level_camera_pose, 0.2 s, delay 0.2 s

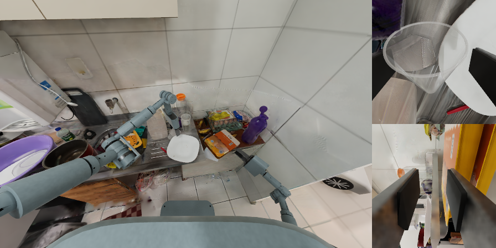R 369 690 375, -59 0 81, 0 100 1, 30. L -90 617 514, 12 99 -3, 54 -9 -84, 87. Base. Camera 680, -1 73 69, 100 1 0
R592673344441500581500600501030 L477654379512599497554491416087 B500500500

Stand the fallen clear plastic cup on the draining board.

L477658379512599497554491417088
